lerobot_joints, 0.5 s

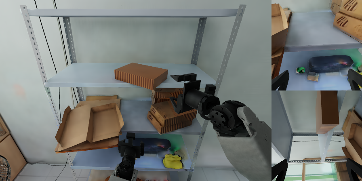R joints -30 -29 21 128 -126 17 -53, 604 -81 435, 90 42 -8, -8 -3 -100, 89. L joints 6 5 -18 -95 10 23 -14, 690 78 49, 96 -10 -25, -11 -99 0, 89. Torso joints -39. Base. Head 0 28. Camera 147 61 664, 88 0 -47, 0 -100 0
{"right_j1.pos": -29.7, "right_j2.pos": -28.9, "right_j3.pos": 21.0, "right_j4.pos": 127.9, "right_j5.pos": -125.7, "right_j6.pos": 17.5, "right_j7.pos": -52.9, "right_grip.pos": 99, "left_j1.pos": 5.8, "left_j2.pos": 4.7, "left_j3.pos": -18.3, "left_j4.pos": -94.6, "left_j5.pos": 9.7, "left_j6.pos": 22.5, "left_j7.pos": -13.5, "left_grip.pos": 99, "t1.pos": -38.9, "forward.pos": 0.0, "left.pos": 0.0, "turn_left.pos": 0.0, "pan.pos": 0.0, "tilt.pos": 27.9}

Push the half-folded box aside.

{"right_j1.pos": -29.7, "right_j2.pos": -28.9, "right_j3.pos": 21.0, "right_j4.pos": 127.9, "right_j5.pos": -125.7, "right_j6.pos": 17.5, "right_j7.pos": -52.9, "right_grip.pos": 99, "left_j1.pos": 5.8, "left_j2.pos": 4.7, "left_j3.pos": -18.3, "left_j4.pos": -94.6, "left_j5.pos": 9.7, "left_j6.pos": 22.5, "left_j7.pos": -13.5, "left_grip.pos": 99, "t1.pos": -38.9, "forward.pos": 24.2, "left.pos": -4.0, "turn_left.pos": -0.3, "pan.pos": 0.0, "tilt.pos": 27.8}
